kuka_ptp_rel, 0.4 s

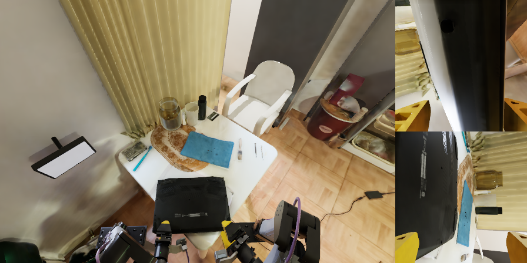R joints 148 91 37 -89 64 67, -5 -133 129, 77 58 -26, 31 1 95, 70. L joints -123 120 48 -66 -53 -51, 28 112 16, 92 -5 -40, -39 10 -91, 57. Camera -114 -24 888, 63 -2 -78, -3 -100 0

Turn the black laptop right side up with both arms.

R: PTP_REL {A1 0.00, A2 0.00, A3 0.00, A4 0.06, A5 -0.03, A6 -0.17}
R: GRIP(71.8)
L: PTP_REL {A1 -0.03, A2 -0.12, A3 -0.21, A4 0.10, A5 0.08, A6 -0.11}
L: GRIP(15.6)
